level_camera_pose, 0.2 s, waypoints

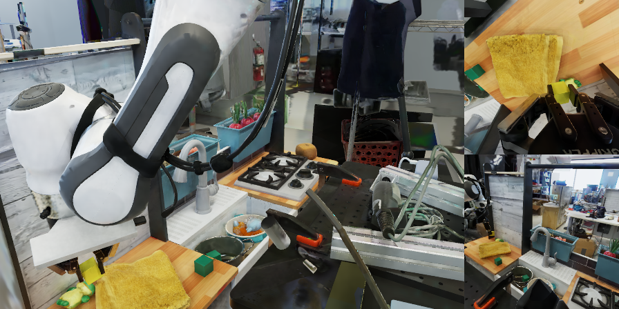R -249 436 547, -2 97 25, -88 10 -47, 33. Camera 646, 0 37 93, 100 0 0
R438609387498597525412510453033

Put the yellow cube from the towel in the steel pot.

R438609387498597525412510453000
